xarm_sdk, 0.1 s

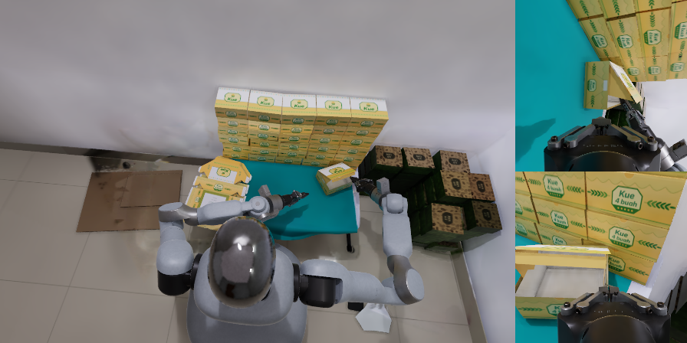R 575 -474 61, 70 38 -60, 48 -88 0, 2. L 441 -243 107, 47 -78 -42, 22 -36 91, 0. Camera -105 -27 1303, 47 2 -88, 9 -100 2
right.set_servo_cartesian([575.0, -474.5, 60.5, -179.7, -52.9, 28.4])
right.set_gripper_position(17)
left.set_servo_cartesian([441.3, -242.7, 107.1, 114.7, -0.1, 31.4])
left.set_gripper_position(0)

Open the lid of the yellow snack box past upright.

right.set_servo_cartesian([551.3, -470.4, 61.3, -179.8, -53.0, 23.4])
right.set_gripper_position(0)
